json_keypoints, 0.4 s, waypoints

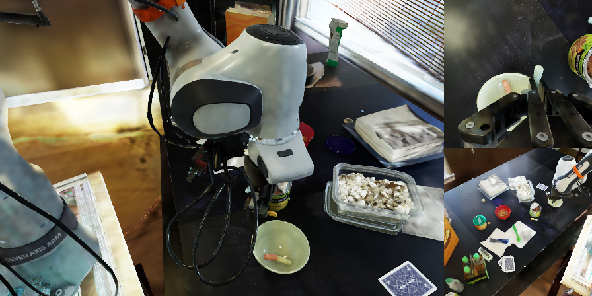R 382 -163 110, 3 1 -100, 87 49 3, 7. Camera 148 -411 553, 39 66 -64, 85 -53 -3
{"arm": {"points": [379.0, -163.6, 230.4, 370.2, -169.2, 110.1, 394.0, -155.9, 110.8]}}

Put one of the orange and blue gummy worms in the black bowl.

{"arm": {"points": [382.3, -220.2, 202.5, 374.5, -225.8, 82.4, 390.5, -213.7, 82.5]}}
